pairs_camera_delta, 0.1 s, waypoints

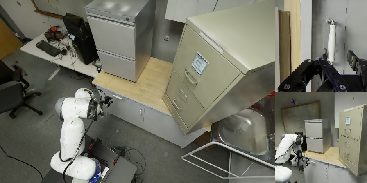R -264 87 1341, 58 -32 75, -19 84 51, 38. Camera 1098, 0 -57 -82

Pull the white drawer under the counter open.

position x=+17 y=-8 z=+19 rotation rx=-0.2 ry=-0.1 rz=+0.6 grip=+1
